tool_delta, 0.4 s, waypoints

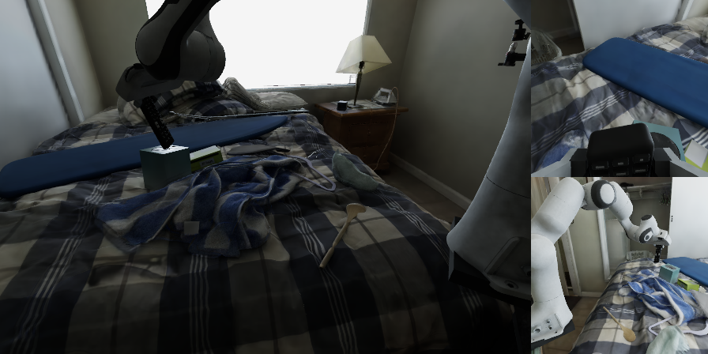R -317 133 699, -60 77 23, 35 -2 94, 39. Camera 518, 0 46 89, 100 1 0

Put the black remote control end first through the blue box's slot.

R539573539497524518461
